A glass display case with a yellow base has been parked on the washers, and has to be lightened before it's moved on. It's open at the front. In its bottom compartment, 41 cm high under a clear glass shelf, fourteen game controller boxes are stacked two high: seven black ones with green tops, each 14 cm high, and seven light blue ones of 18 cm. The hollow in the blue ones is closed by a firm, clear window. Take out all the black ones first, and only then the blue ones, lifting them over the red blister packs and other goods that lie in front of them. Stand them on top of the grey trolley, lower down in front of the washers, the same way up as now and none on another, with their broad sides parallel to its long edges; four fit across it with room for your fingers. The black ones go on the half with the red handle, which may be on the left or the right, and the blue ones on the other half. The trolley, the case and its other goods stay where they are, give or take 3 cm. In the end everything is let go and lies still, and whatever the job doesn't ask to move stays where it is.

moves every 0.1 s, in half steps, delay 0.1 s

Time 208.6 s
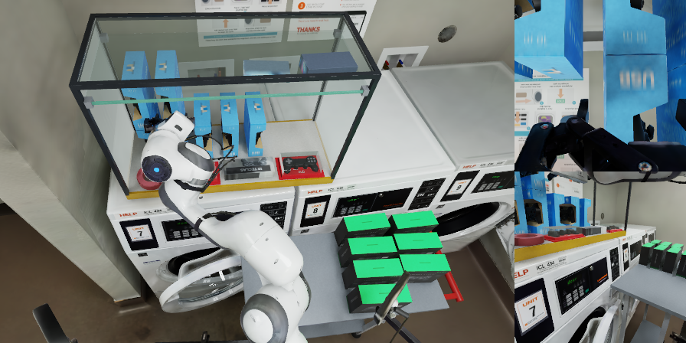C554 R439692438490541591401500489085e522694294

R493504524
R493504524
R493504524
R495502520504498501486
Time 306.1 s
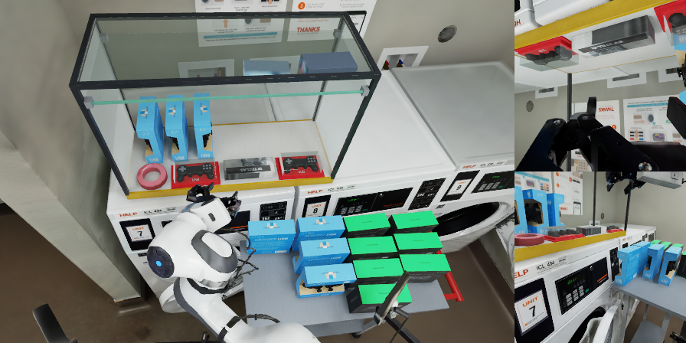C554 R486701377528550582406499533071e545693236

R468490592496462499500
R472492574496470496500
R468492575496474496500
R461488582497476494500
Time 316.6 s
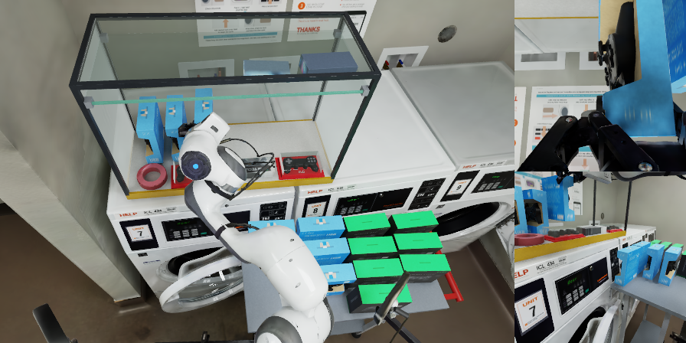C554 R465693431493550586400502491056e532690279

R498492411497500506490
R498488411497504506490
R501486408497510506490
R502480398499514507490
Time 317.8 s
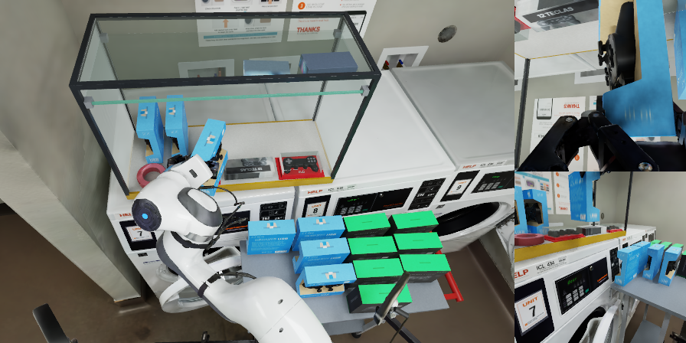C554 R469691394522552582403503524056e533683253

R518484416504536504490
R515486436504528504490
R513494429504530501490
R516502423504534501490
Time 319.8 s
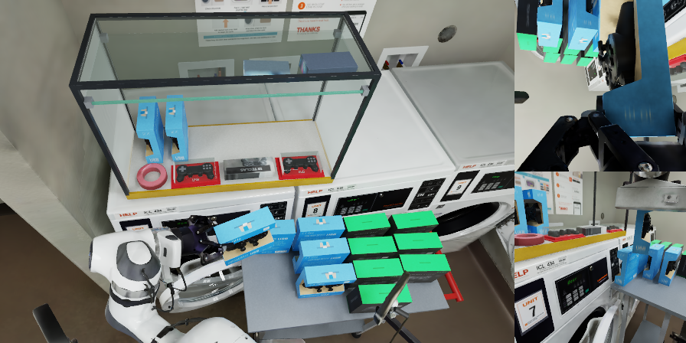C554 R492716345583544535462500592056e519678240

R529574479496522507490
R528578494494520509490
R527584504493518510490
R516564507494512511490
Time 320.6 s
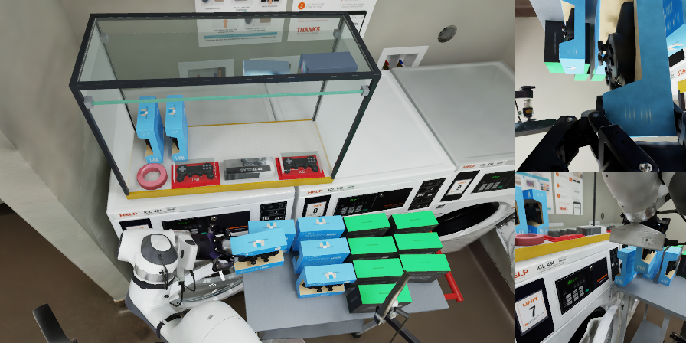C554 R502738345587545519480499598056e514676244

R516562513494508511490
R519564515496508510490
R517564517497508511490
R523564517497506511490
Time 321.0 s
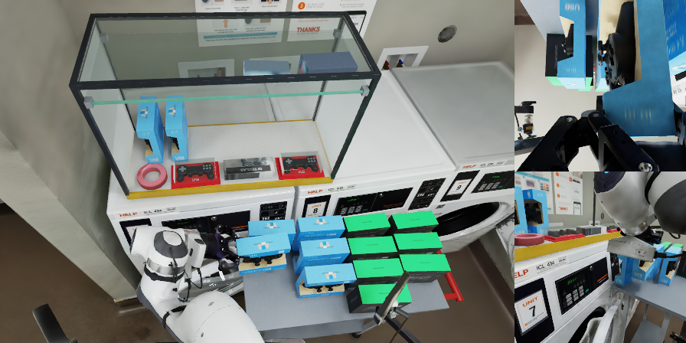C554 R506748348587547514484500599056e511676247

R521558518496506510490
R519548515497504509490
R516536515499502507490
R513526515499500507490
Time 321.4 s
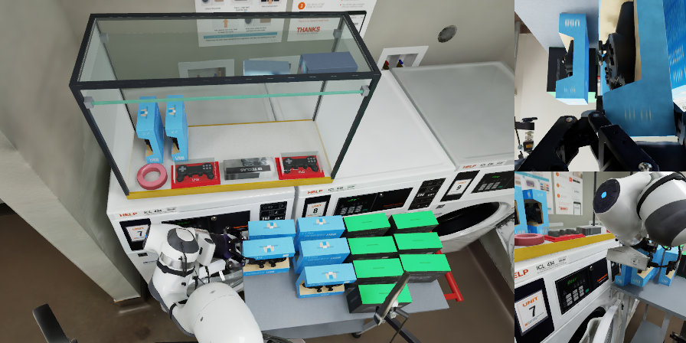C554 R511757351587549510488501599056e508675250

R510520515500498506490
R509514514500498506490
R503506511
R502502513501496504490
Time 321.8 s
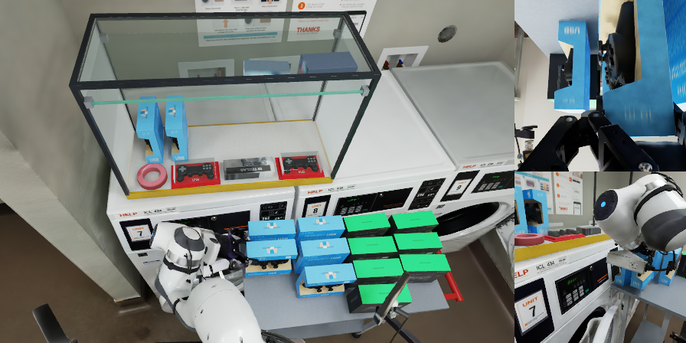C554 R514762352586550508490501600056e507675252

R503502514501494504490
R504504516501494504490
R507504515501494504490
R504502513
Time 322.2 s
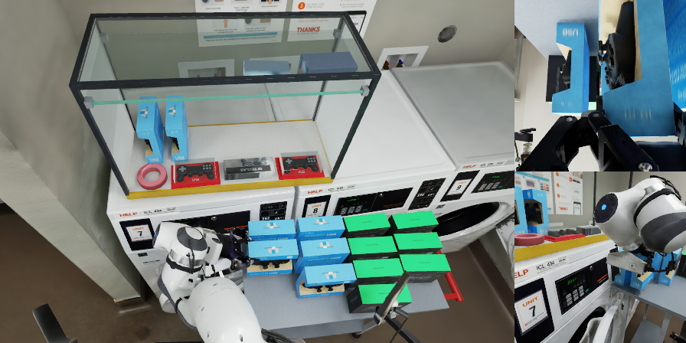C554 R515763352586550508490501600056e506675252

R500498511
R494496509
R493494510
R492492509
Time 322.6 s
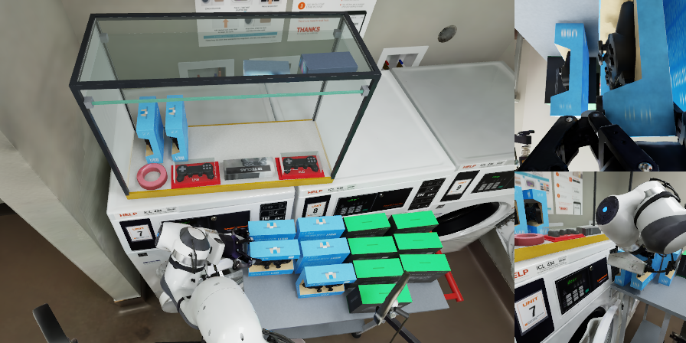C554 R517764353586551508490501600056e506675252

R493492507
R496492504
R496492501
R497492500
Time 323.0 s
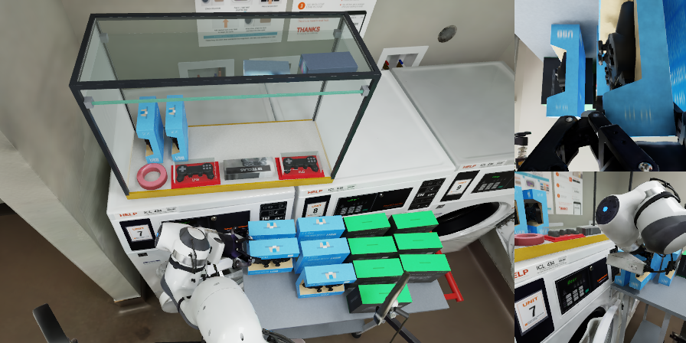C554 R516764354586551510489500599056e506675252

R497492500
R499492499
R497494497
R497496497
hold
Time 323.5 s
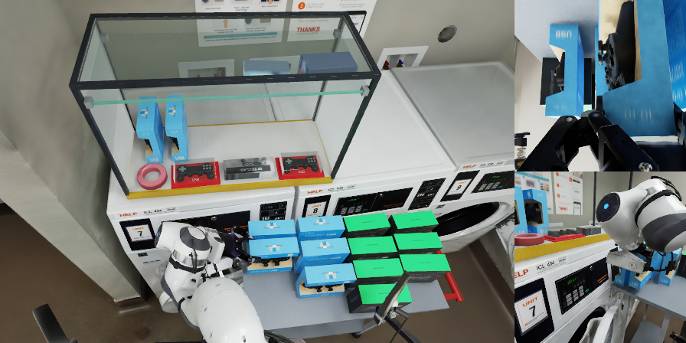C554 R516764354585552510488499599056e507675252

hold
hold
R501502496
R501502496
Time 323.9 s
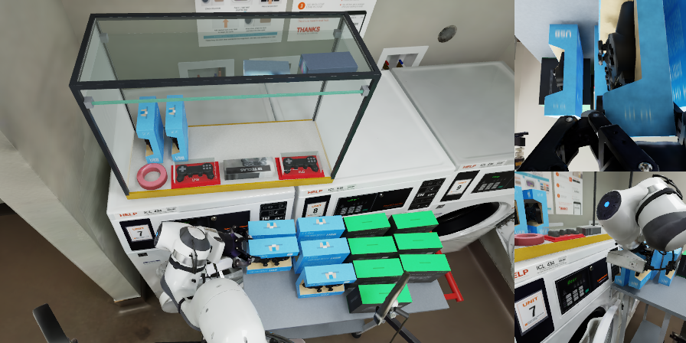C554 R516763354585552511488500599056e508675251

R501502496
R501502496
R501502496
hold
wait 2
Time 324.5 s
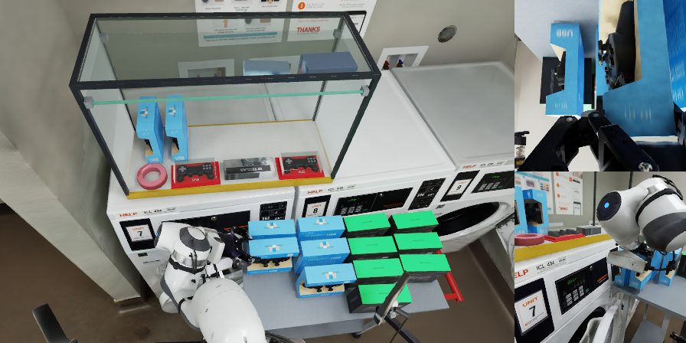C554 R516763354585552510488500599056e508675251

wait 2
R500508500
R501516501
R501518501
R501522501
R501524504
R501526507
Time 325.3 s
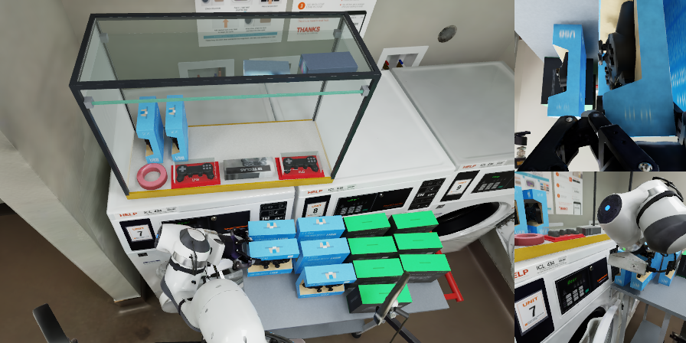C554 R516765353585551510487502599056e508675251

R503528508
R502530510
R503524511
R503520511
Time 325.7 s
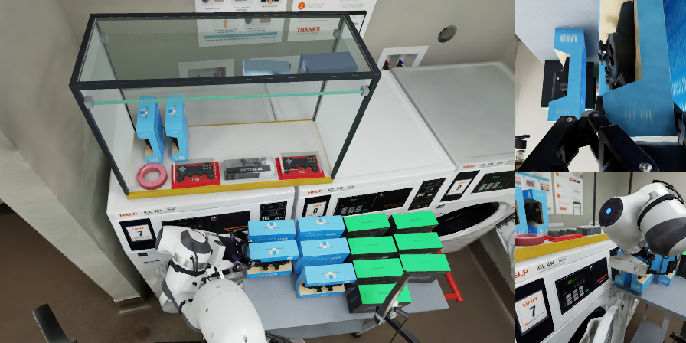C554 R516767352585552510487502599056e508675251

R502516513
R502514513
R502514513
R502514513
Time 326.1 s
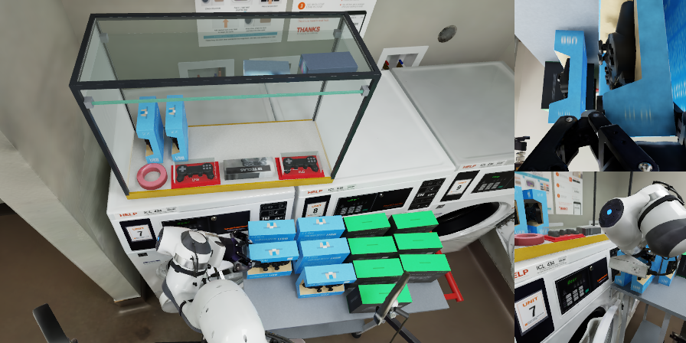C554 R516767352585552510487502599056e508675252

R502512513
R502506510
R500502508
R501500507
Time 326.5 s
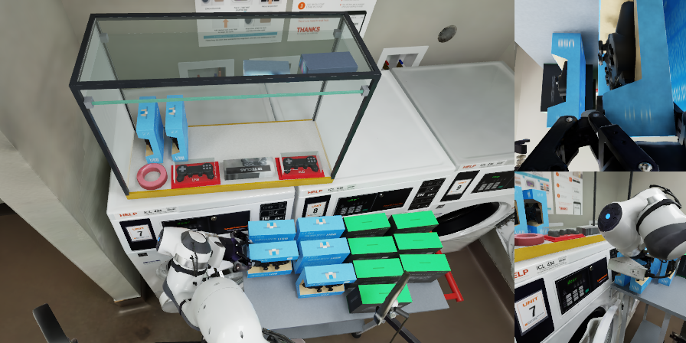C554 R516769353585551510488500599056e506675253

R500498506
hold
hold
hold
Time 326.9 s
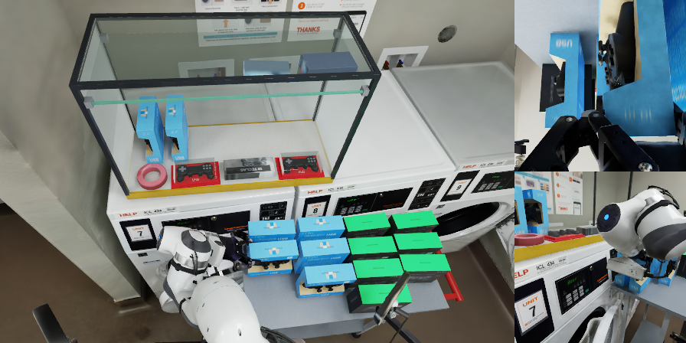C554 R516769354585551510488500599056e505675254

hold
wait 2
R500500497499500499515
R500500497499500499515
R500500497499500499515
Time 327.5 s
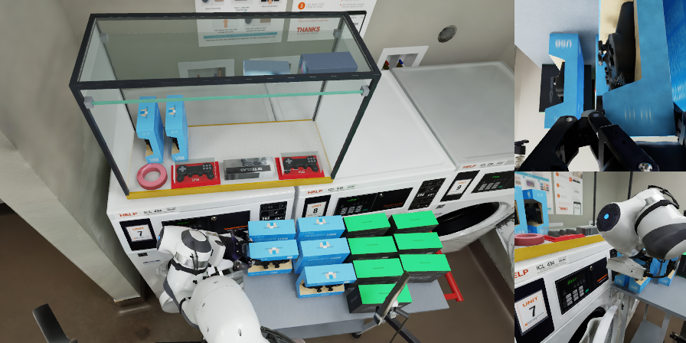C554 R516769354585552510488500599058e505675254

R500500497499500499512
hold
hold
hold
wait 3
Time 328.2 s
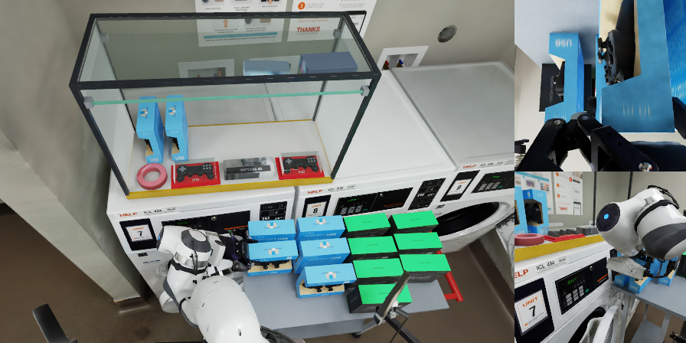C554 R516769354585551510488500599071e505675254

hold
R494498497
R491494497
R486492497
R482490496
R479488496
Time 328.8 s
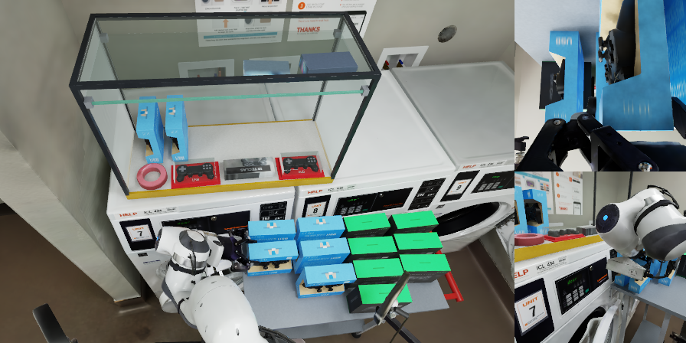C554 R515768354586550511487500599071e505675254

R476488496
R474488495499504504500
R472488492497504506500
R470488493497504506500
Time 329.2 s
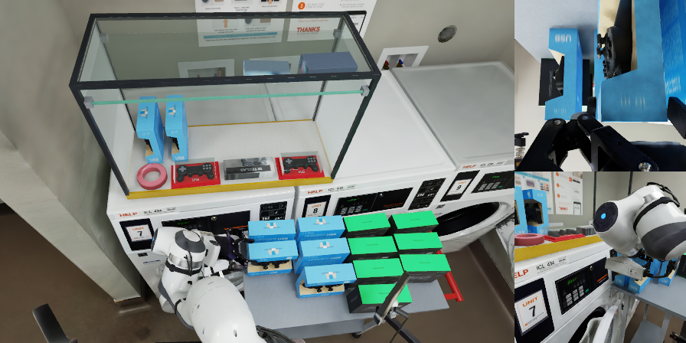C554 R513766354586549512487500599071e504675254

R470486493497504506500
R467486493497504506500
R463484492499504504500
R455478489
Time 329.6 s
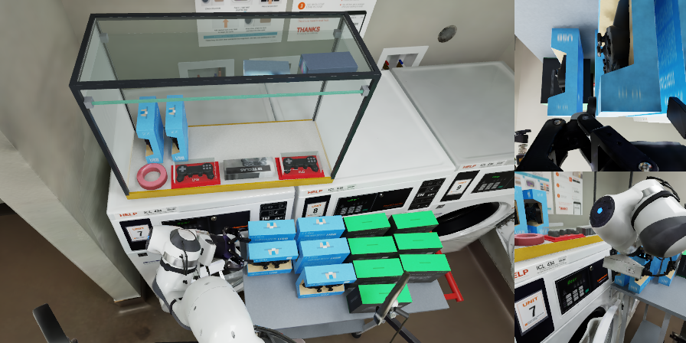C554 R509764353586550511487500599071e504675254

R446472486499502504500
R433452477499496501500
R423436470499490501500
R419412454500480500500
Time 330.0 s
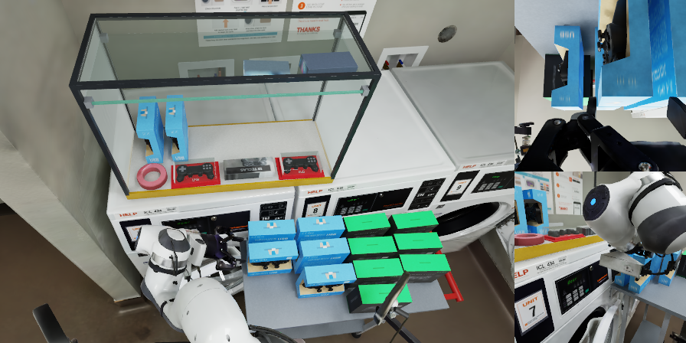C554 R503759352587548513485500599071e503674253

R417394441499470501500
R430378431499460504500
R444368428499454510500
R464372440499448513500
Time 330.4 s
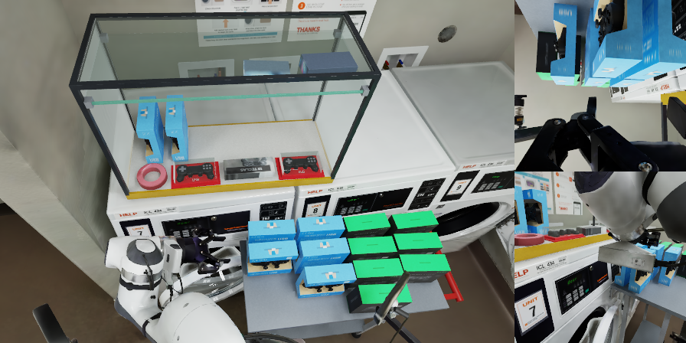C554 R489743346587543525472502596071e507675248

R480378452500444514500
R493392476499440513500
R498404490500440511500
R499418516499440510500
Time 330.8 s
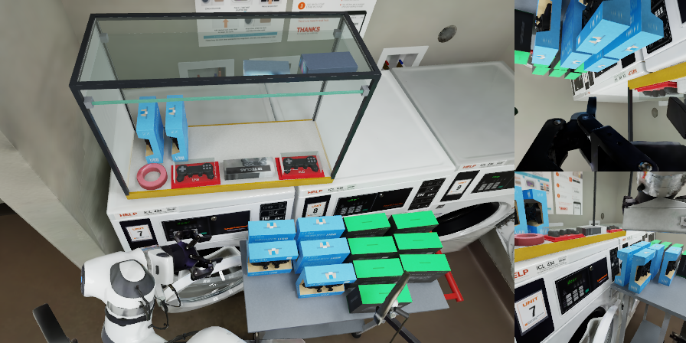C554 R483724340576547545448503585071e524680238

R495430534499438513500
R491442555497438511500
R489450571497438511500
R484462582496442510500
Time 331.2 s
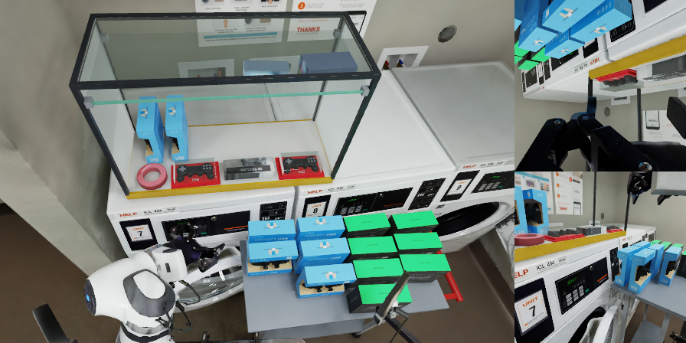C554 R481711345559550563426503567071e538688235

R480468586496444510500
R478476574497454509500
R472476577497458509500
R467478580499460507500
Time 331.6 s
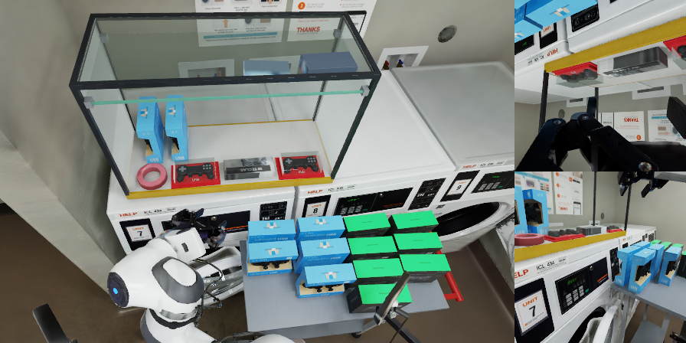C554 R480706357541553574412503548071e546693237

R463478587499458507500
R460480592497460506500
R456482594497462506500e509504556
R453482594497464506500
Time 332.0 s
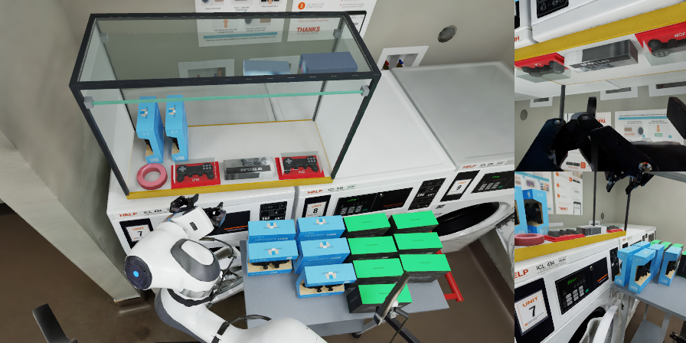C554 R475704369527555579405502531071e549695243

R460484575499474504500
R455484577500476503500
R448484581501476501500
R444484591501476501500
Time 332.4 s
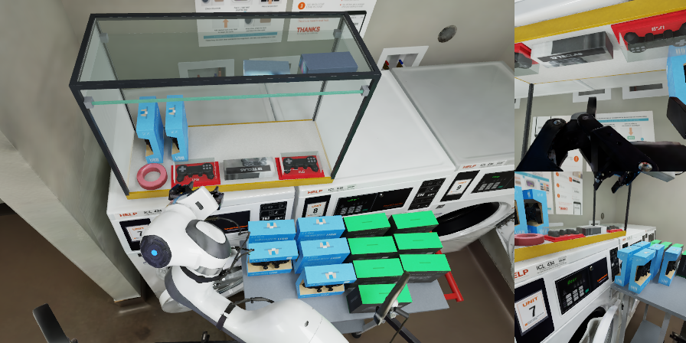C554 R470703379514557581401501517071e549695250

R455486577501480501500
R451484578501482501500
R447480580501482501500
R440478587501480501500
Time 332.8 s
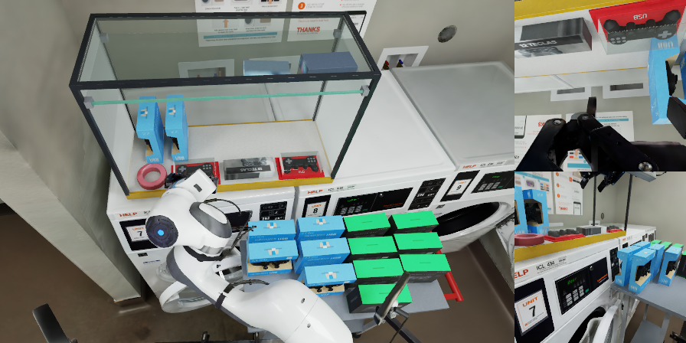C554 R464702390506558581400501507071e546693258

R450480574501486501500
R447480574501486501500
R443478576501488501500
R436478583501486501500e437476556
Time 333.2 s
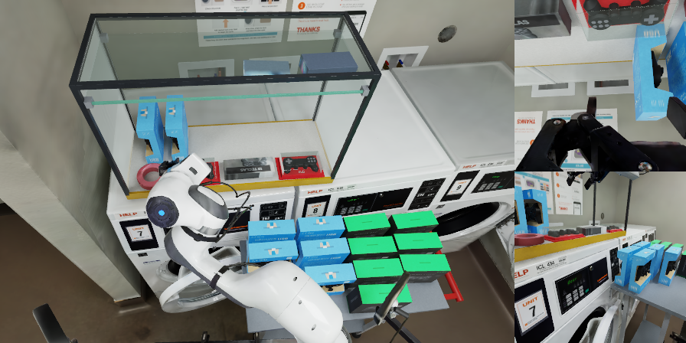C554 R457700400500558582400501499071e541691266

R447482568500488503500
R446486570499490504500
R444488571499490504500
R443490576499490504500
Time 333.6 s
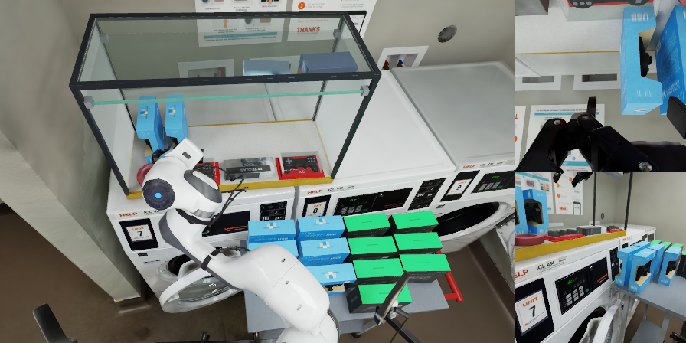C554 R450698410496557582400502493071e534689273

R452490560499492504500
R461494554499494504500
R468498547499496504500
R472502546499496504500
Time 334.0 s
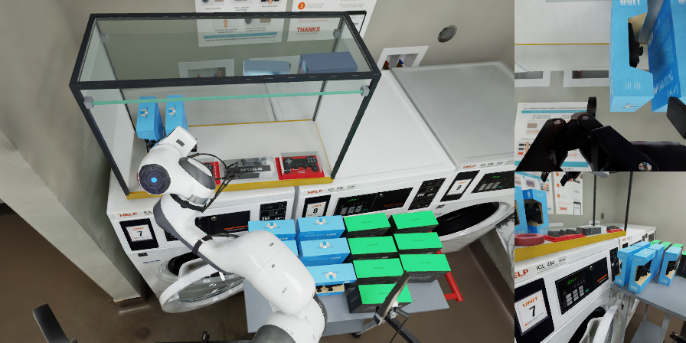C554 R444698419493557582400502490071e527688280

R474504541497496506500
R478502531497496506500
R482504524497496506500
R485504521
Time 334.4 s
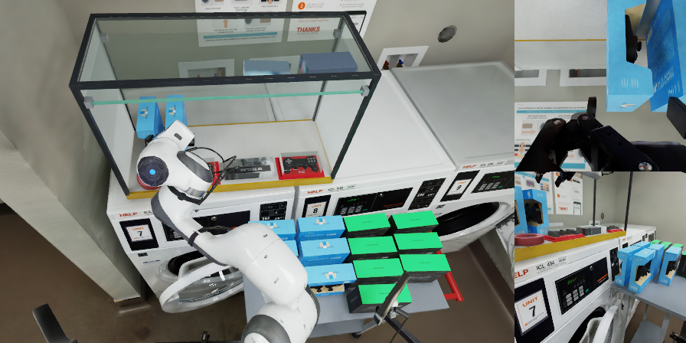C554 R442699424493557582401502490071e524688284

R486508520e479498510
R485510521
R486510523
R486508520
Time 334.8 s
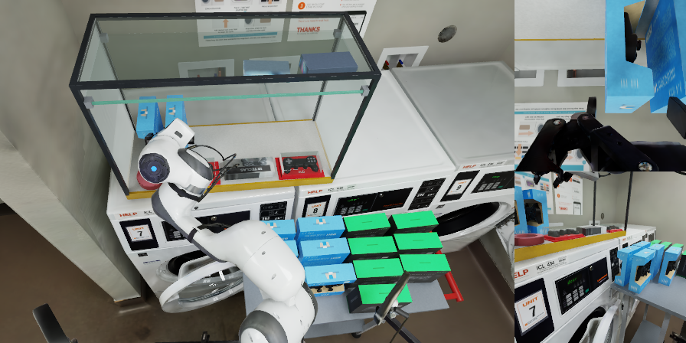C554 R441700427492557582401501489071e522688285

R487504513
R489502509
R489500506
R490500504
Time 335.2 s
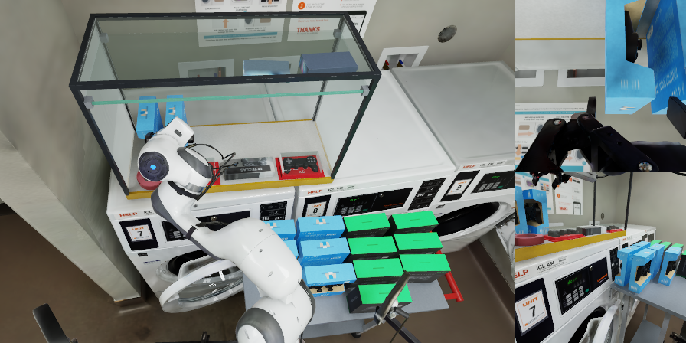C554 R441700428492557582401502489071e521688286

R490502504
R492502503
R494502503
hold
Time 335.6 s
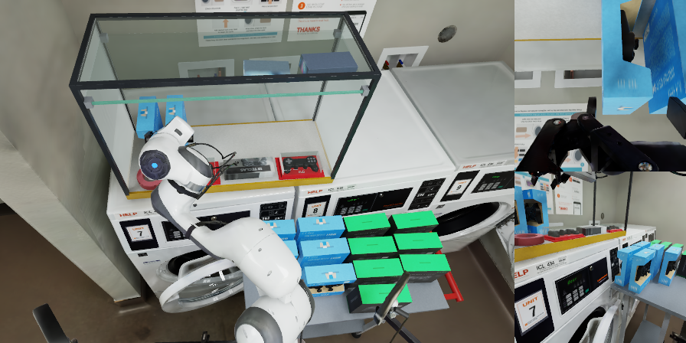C554 R440700429490557581401500488071e520688286

hold
hold
hold
hold
R501504501503500500514
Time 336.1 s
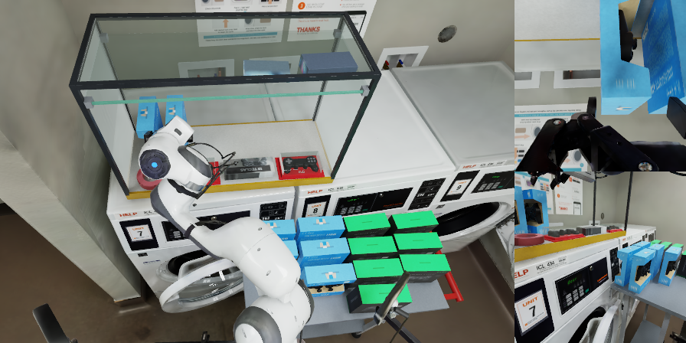C554 R440700429490557581401500488071e520688287

R501508501506500500514
R501514504510500501514
R503520506511500500500
R504524510513502498500
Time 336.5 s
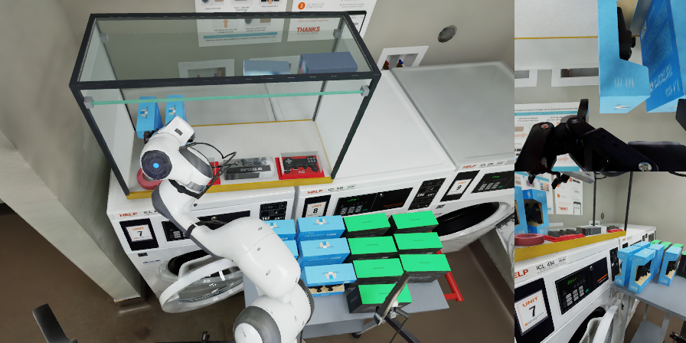C554 R439701430489556582401499487085e520688287

R506524511511504500500
R506522511508504500500
R503518511507504501500
R500514511506504500500
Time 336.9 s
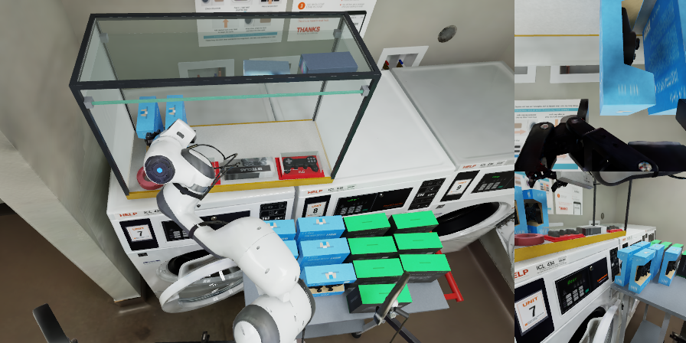C554 R440704432488554584401500486085e520688287

R497512511504504501500
R496510513504504501500
R496506516506504503500
R497504517506504503500
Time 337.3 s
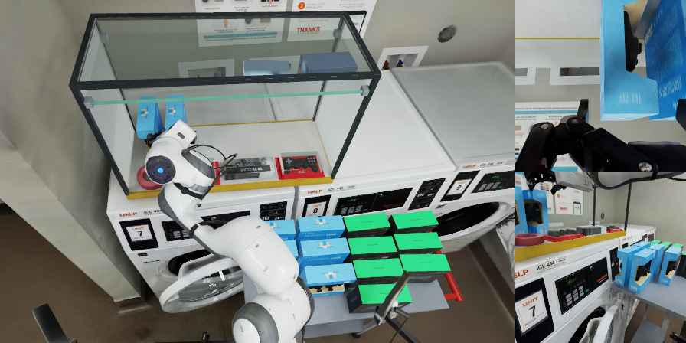C554 R440706433489554583401501486085e520689288

R497504517506504503500
R497508520506504503500
R496508524506504503500
R496512527506504503500
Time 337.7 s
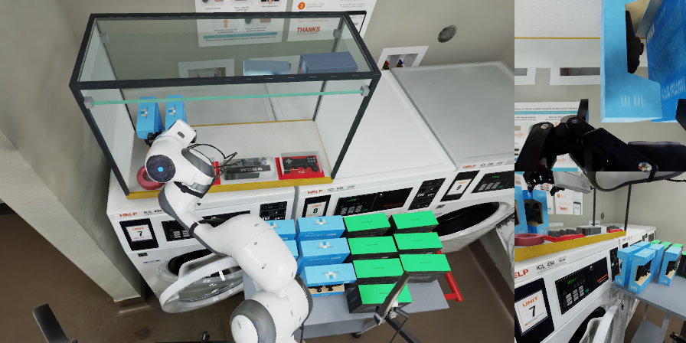C554 R440707435489554584401501486085e519689289

R495512528506504503500
R495510526504504504500
R493510524504502504500
R495510523504502504500
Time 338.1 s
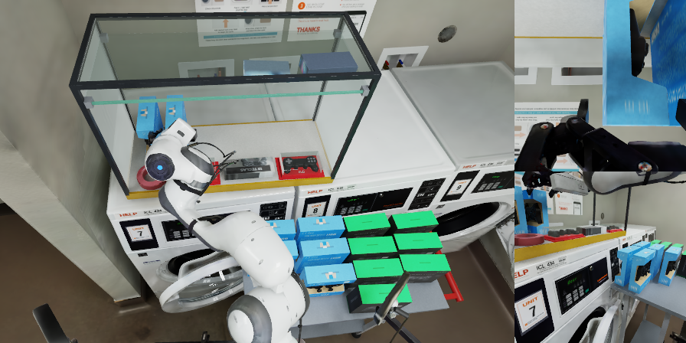C554 R439708438490553584401502487085e517690291

R493510521504502504500
R492512520503502506500
R492512520504500507500
R492510517504500507486
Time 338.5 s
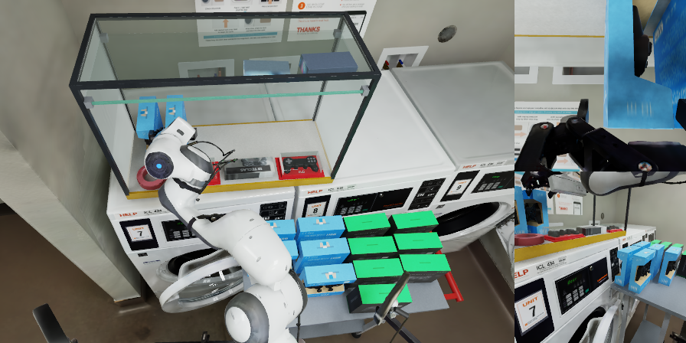C554 R439709440491553584401503488085e516690292

R493510513504500507486
R493510510501500507486
R493508510501500507500
R492508509501500507500
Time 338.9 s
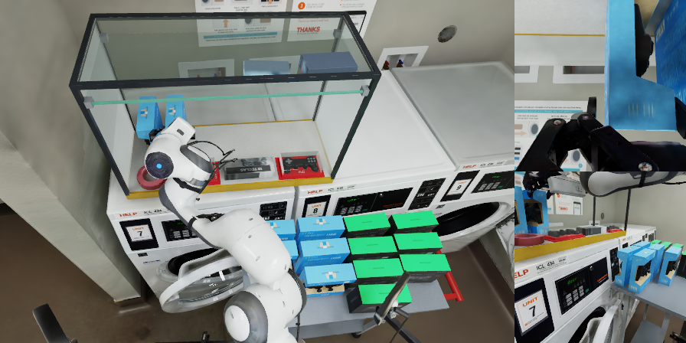C554 R439709441491553585401503488071e516691293

R492510509501500507500
R493510507501500507500
R496510507
R499504504
